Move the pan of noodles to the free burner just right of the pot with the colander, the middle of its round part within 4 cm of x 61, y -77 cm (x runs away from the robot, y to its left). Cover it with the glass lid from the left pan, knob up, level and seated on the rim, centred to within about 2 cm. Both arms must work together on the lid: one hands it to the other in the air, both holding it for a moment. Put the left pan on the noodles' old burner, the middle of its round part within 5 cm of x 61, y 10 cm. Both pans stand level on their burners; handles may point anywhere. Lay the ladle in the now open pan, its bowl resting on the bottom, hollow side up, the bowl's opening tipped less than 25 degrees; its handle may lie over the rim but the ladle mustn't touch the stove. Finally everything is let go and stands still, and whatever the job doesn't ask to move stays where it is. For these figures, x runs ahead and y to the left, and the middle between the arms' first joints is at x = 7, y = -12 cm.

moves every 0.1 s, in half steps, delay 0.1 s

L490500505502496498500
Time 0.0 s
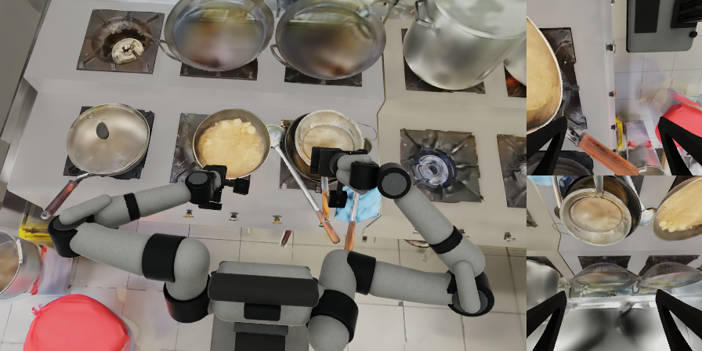C570 R550719345501583556400498505089e610697258 L467772335502600500489500401090e405686287

L479500508504492496500
L454500520509480491500
L436500526513474489500
L417502532517466486500e489454447
L409504535518462482500e495450446
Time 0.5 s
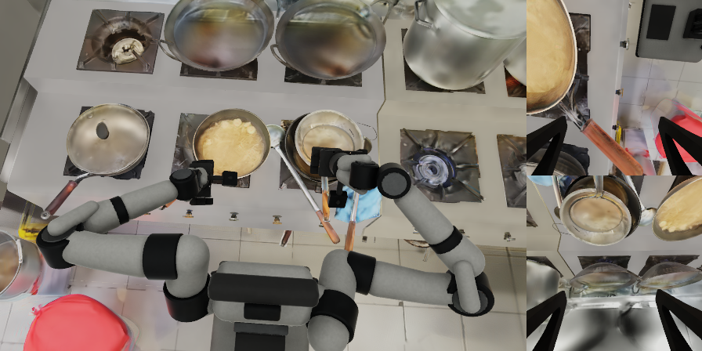C570 R550719345501583556400498505089e610697258 L458772341509599509503508400090e402683281

L400496544521458484500
L407494541523458484500
L415498534522458482500
L414502528518458482500
L413500532521460484500
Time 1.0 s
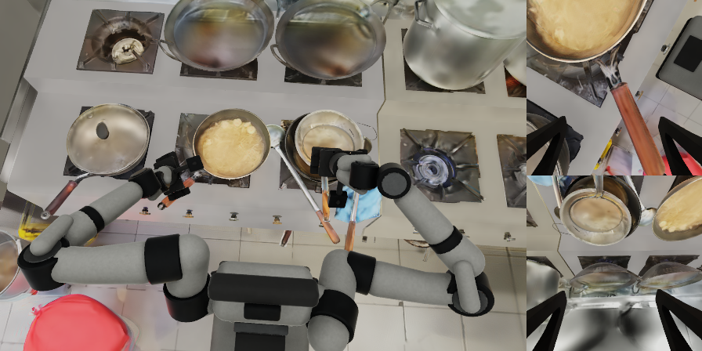C570 R550719345501583556400498505089e610697258 L437772350518593531540522411090e401674271

L415498534523460484500
L414502530520460482500
L414502528520460482500
L410502530520460482500
L408502531520460482500
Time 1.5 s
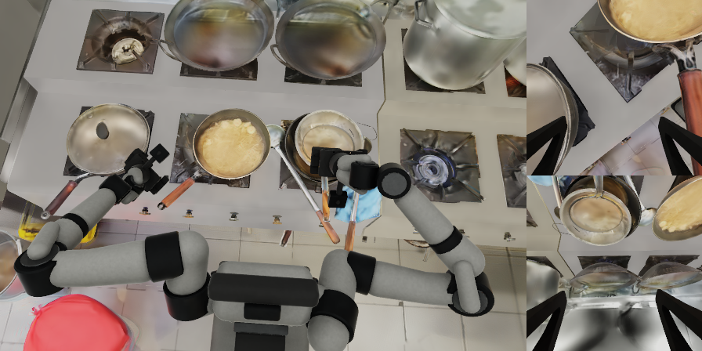C570 R550719345501583556400498505089e610697258 L414772360518580557574527439090e401674269

L407502533520458482500
L411504532522460482500
L415504534522460482500
L417506532520460482500
L421504532520460482500
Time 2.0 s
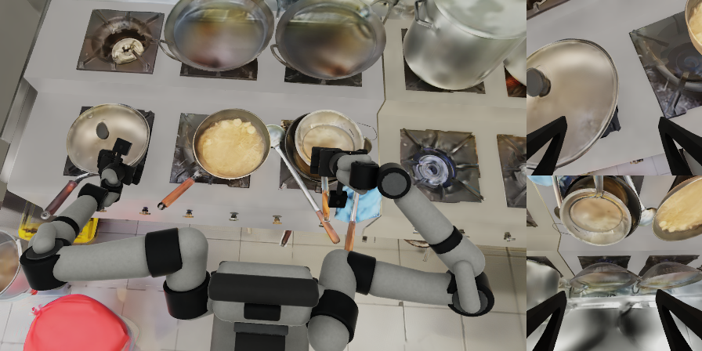C570 R550719345501583556400498505089e610697258 L390772369505566575594521475090e400680272

L424504529520460480500
L430504527520460480500
L432504526522460482500
L444504521519466484500
L453506516515470487500
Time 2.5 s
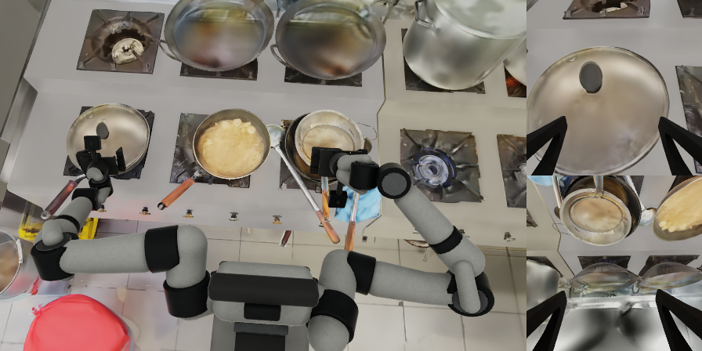C570 R550719345501583556400498505089e610697258 L373772376487551585599506511090e399687277

L467502511511478491500
L479500508509486493500
L488500503504492496500
L492498501
L496498500
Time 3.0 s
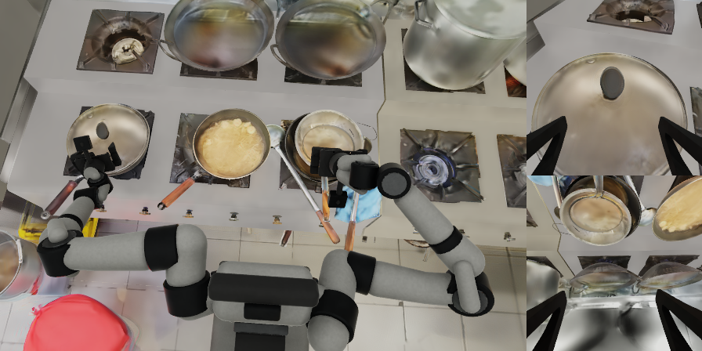C570 R550719345501583556400498505089e610697258 L368773378481547586598500522090e399691278

L496498500
L496498500
L496498498
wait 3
R502498502e500500500
R507496505500504504500e500502498
R513490511501508510500e502506496
R522484518501512514500e503508494
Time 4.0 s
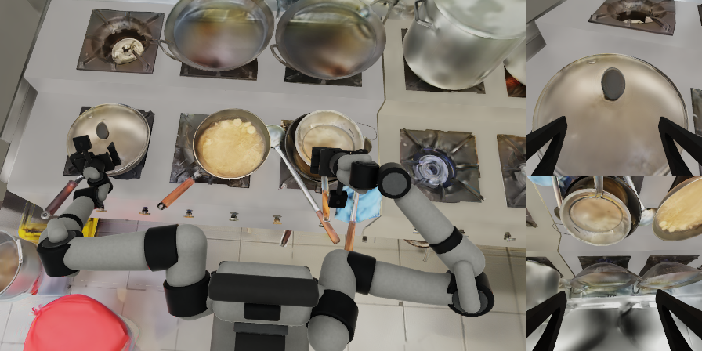C570 R550720345501583556400497506089e610697258 L368773378480547586597500522090e399691278

R529472525504516518500e503510492
R535466529504520524500e503512492
R541466530505522528500e505516489
R545464534505524532500e505520491
R550458538505526536500e505522493
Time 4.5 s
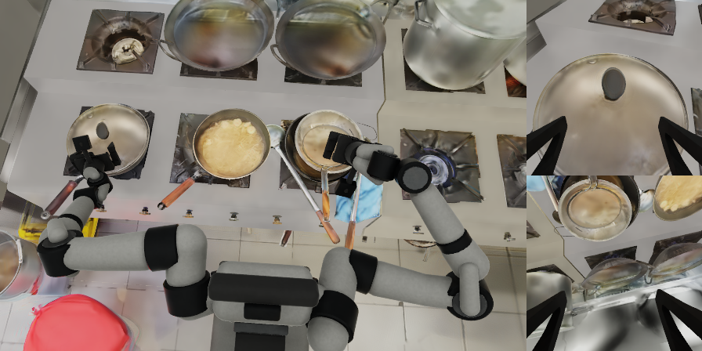C570 R560714351493582557405477523089e611701256 L368773378480547586597500522090e399691278

R556458539506526540500e504528496
R560454541508528541500e502532496
R562458542508528545500e500534500
R560464545507526550500e498538504
R558474545503526552500e497542512
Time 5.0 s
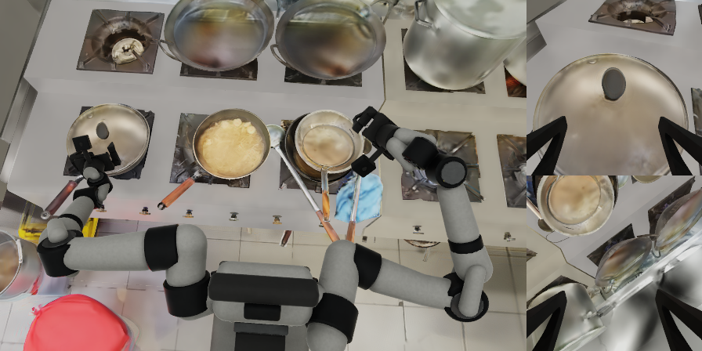C570 R572707360479576561425447540089e611707256 L368773378480547586597500523090e399691278

R553476547503524554500e494542519
R543480550503522554500e492542525
R531492555501518556500e489544531
R516498559499514556500e484542542
R498504564495510555500e480540548
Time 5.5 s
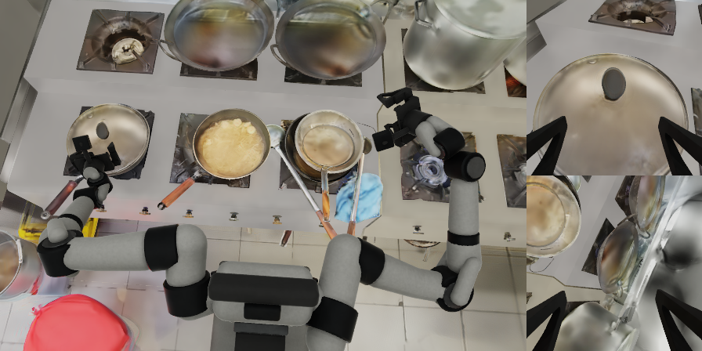C570 R582707374454560566471420553089e608718263 L368773378480547586597500523090e399691278

R474508569493506555500e475536557
R448510571491502553500e470530563
R424512571487496549500e466526569
R396512570484492544500e461518576
R370508566483488538500e455510581
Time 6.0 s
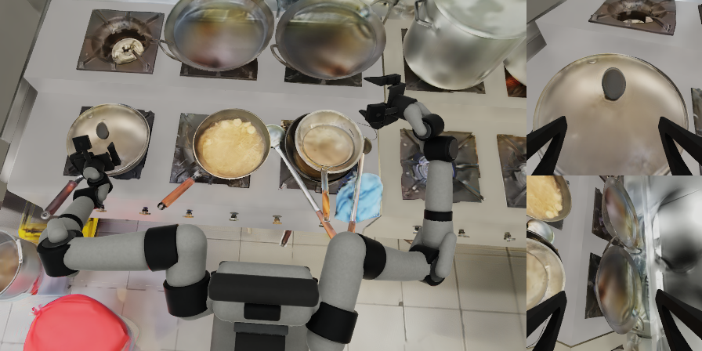C570 R566714391431543557506424565089e601725279 L368773378480547586597500523090e399691278

R345506557483482532500e449500581
R325504544480478526500e446492583
R308502528480476518500e439484582
R294502509481472510500e435476578
R288506490480470504500e431468575
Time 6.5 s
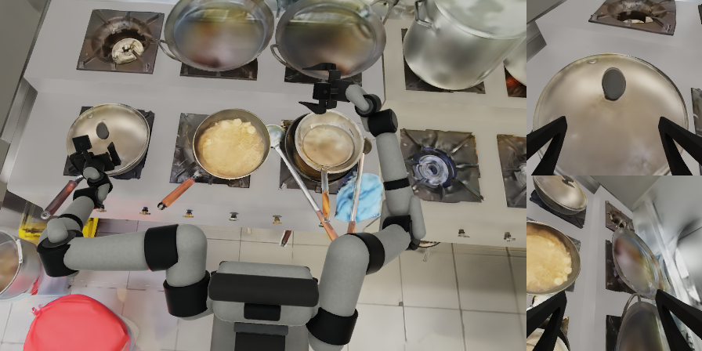C570 R520720399413538532504441580089e587724298 L368773378480547586597500523090e399691278

R290512471482472496500e428460569
R297518453485472487500e428456563
R307524436488470481500e425452555
R326534424490472477500e424448549
R345546416493474471500e425448539
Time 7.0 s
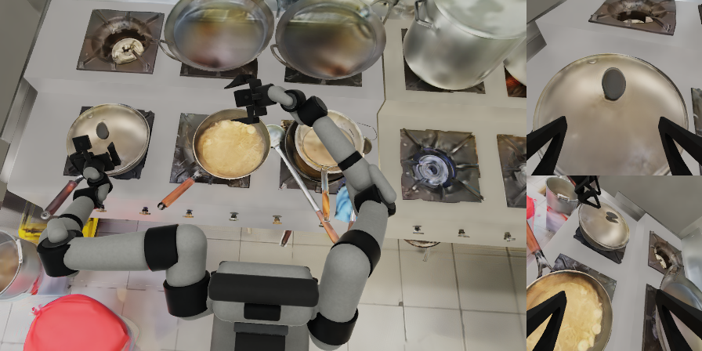C570 R474728387413550504478455586089e571715311 L368773378480547586597500523090e399691278

R369554414499476468500e427446533
R392562416503478466500e428446525
R416568421505480463500e429448519
R437568430509484463500e433452512
R456568438513486463500e438454508
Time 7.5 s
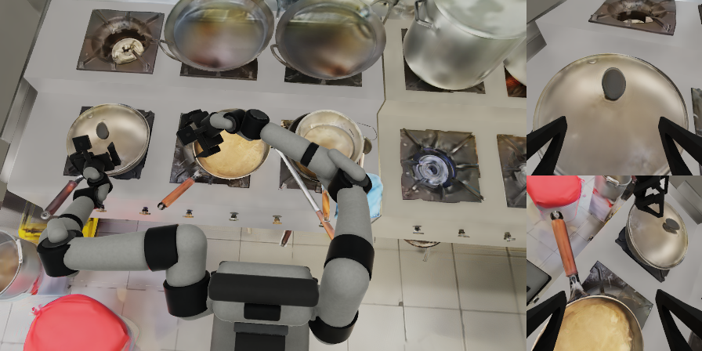C570 R446746364434574487449468580089e554703318 L368773378480547586597500523090e399691278

R473566450515486462500e442458503
R488562463515488466500e446462499
R498554474515490468500e451466497
R504548484515492472500e457470496
R507538489516494476500e463474495
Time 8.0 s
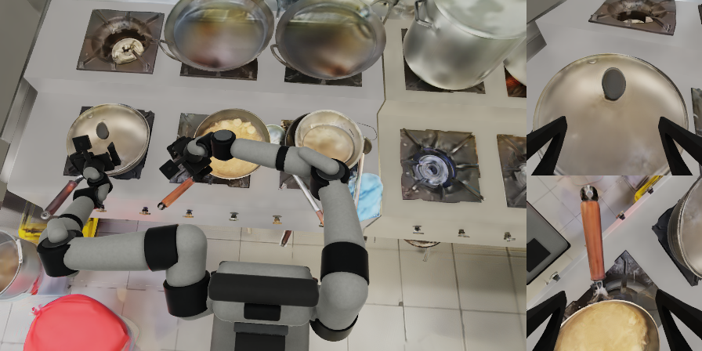C570 R442765351463592490431480569089e540693318 L368773378480547586597500523090e399691278

R510532495514496481500e469478495
R510522501513496485500e475482494
R508514503509498489500e482488496
R505508506505500493500e488492497
R501504506e494498499
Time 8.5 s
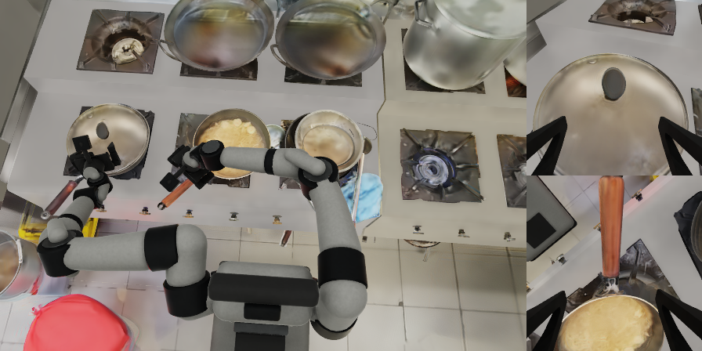C570 R445770350474597496426483565089e535689318 L368773378480547586597500523090e399691278

R501502506
hold
hold
hold
R496512502502500500470 L499506508500500500478
R492524499502500500470 L497510514500500500479
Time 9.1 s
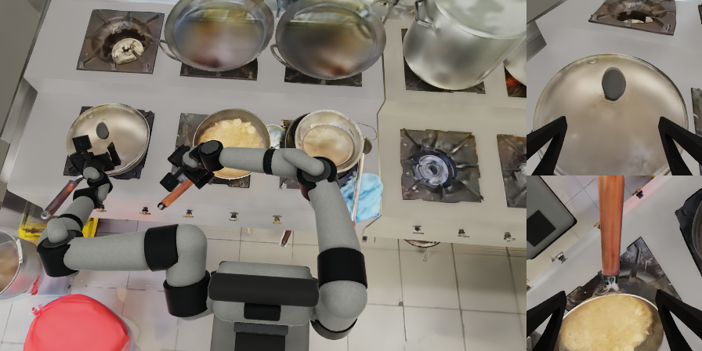C570 R445771351475597498426483565077e533690317 L367773378480547586597500523078e399692279

R485548491500502500482 L497520528502498500490
R479566490 L499530536
R483552490 L503528528
R481550488 L503530530498500500500
R475558490500500500500 L498532538
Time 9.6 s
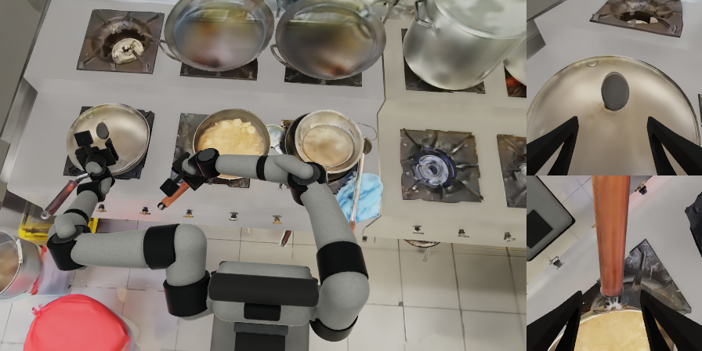C570 R442782350476597499428483567057e529697317 L366777384478546586597500525067e400698283

R477562486 L498530540500498500500
R474558480496498502492 L504536538
R476558482498498502492 L502536540
R492552477494492497485 L503528534
R501534472489486493490 L509524527
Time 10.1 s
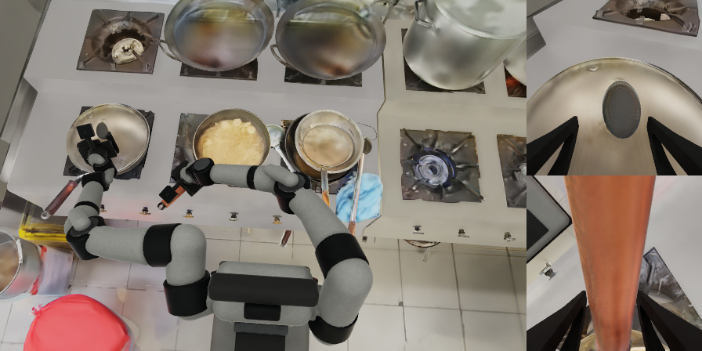C570 R438799348477597497427485566045e521706315 L362784394475546585596501528067e404709290

R513518471487482487495 L508516517
R521514470486482483500 L505510512
R520514474489486487500 L505504508
R512516481491490491500 L505502506
R507516485493494493500 L506502503
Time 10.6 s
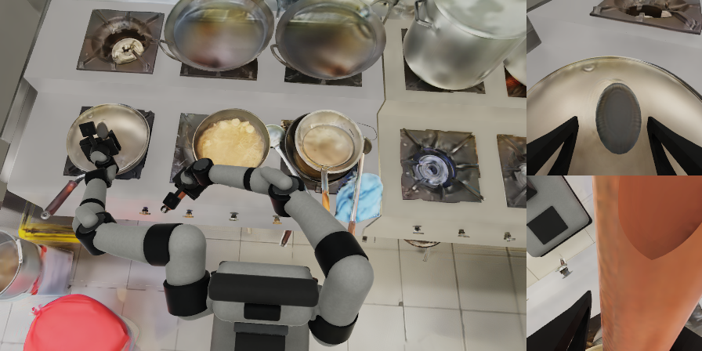C570 R441801344487598488419497559039e519708313 L363786396475547585596500528067e406712293

R505514489496496496500 L504502502
R505512493498498498460e508518501 L504500504500502500460
R505508493498498498460e510516501 L504500504500502500460
R509508491496500498475 L504500502500502500460
R505508493498500500477 L500500500500500500468
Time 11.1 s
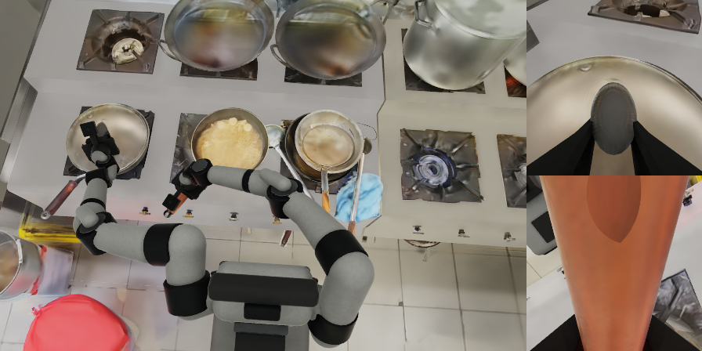C570 R441802343489599486418499557023e518710313 L363786396476547585596500527032e406713293

R505508493498500498477 L500500500500500500471
R507508493498500498477 L502500500500500500471
R505506493 L500500500500500500471
R505504493 L502496502500504500490
R508500495 L502490502500508500490
R508486499502500496490 L504478496500518500490
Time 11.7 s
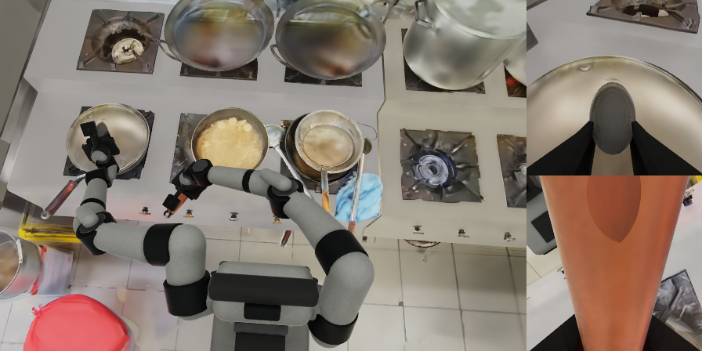C570 R441802343489599487417499556023e518710313 L364786396477547585597500526031e406712293

R508472501 L501466492502524500490
R506452503504500496490 L503444488502528502490
R503436510508500495490 L500422484504530502490
R500426522512500495490 L497410486508528503490
R491420529514498499490 L491406489510520503490
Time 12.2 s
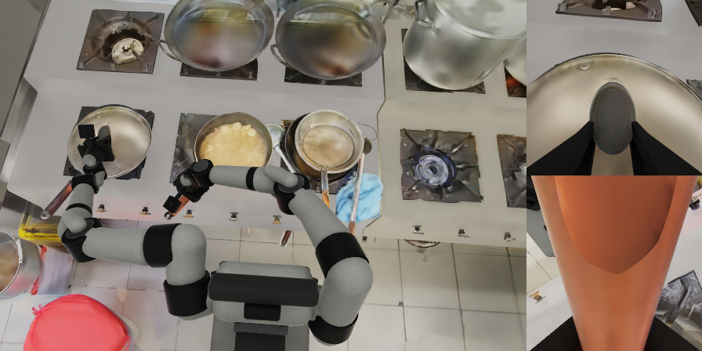C570 R444797340492598484419503558023e522706315 L367781390499551586600499502031e402705288

R487438515508496501490e511470507 L494422497510512503490
R491452515508498501490e507480505 L496438504510510503490
R498470522510500499490 L497456510508504501490
R498478524510500499490 L497466512508502501490
R496480522508500499490 L497468514508500501490
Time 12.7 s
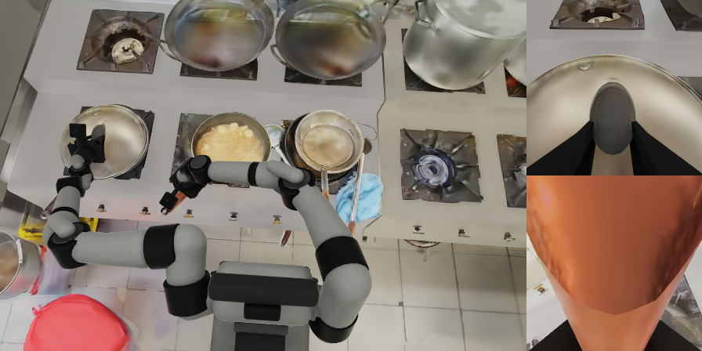C570 R444789340492599485418502557024e524701316 L366773387507550586600500492031e400698284

R492478521508498499490 L497468514508500501490
R492478521508498499490 L497468514508500501490
R490478519508498501490 L497468514508500501490
R489482515508498501490 L497472512508500501490
R493490509 L497482508
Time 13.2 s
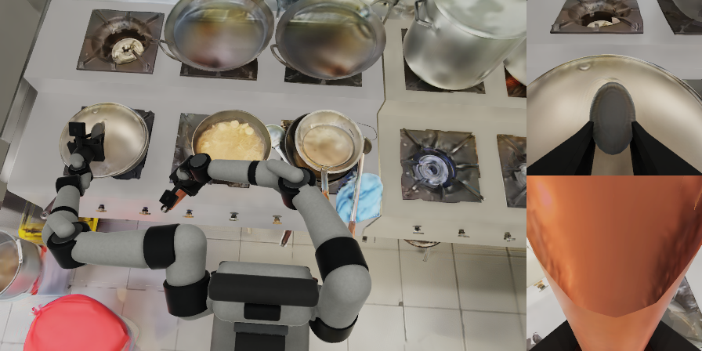C570 R444787341493599487418502557024e524701316 L366771388507549587600500492031e400697284

R494494505 L498492504
R496496502 L500494504
R498498504 L498494504
R500500504 L498496502
hold
